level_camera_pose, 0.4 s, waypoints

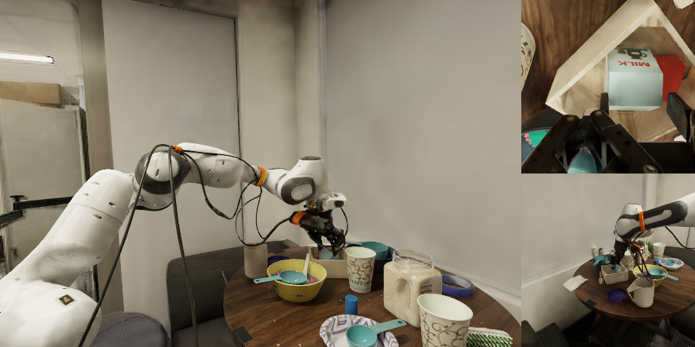R 230 332 878, 21 96 20, -64 -2 76, 59. Camera 406, 0 6 100, 100 2 0
R557583470521596520436498576059

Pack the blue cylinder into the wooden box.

R556564454520595523426499567059
